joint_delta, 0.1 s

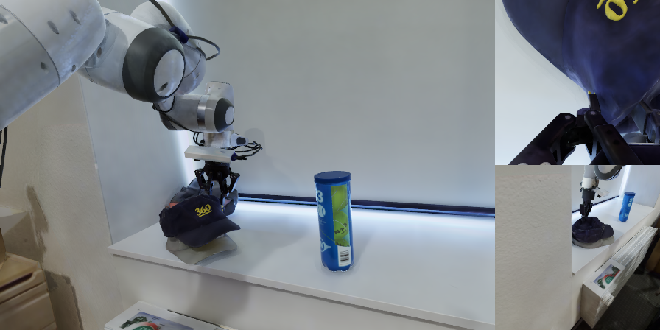R joints 0 57 32 -68 -19 121 4, 703 300 107, -5 17 -98, -38 91 17, 37. Camera 21 -444 390, 74 65 -18, 64 -76 -11

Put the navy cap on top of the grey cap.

R498496500489499508500463
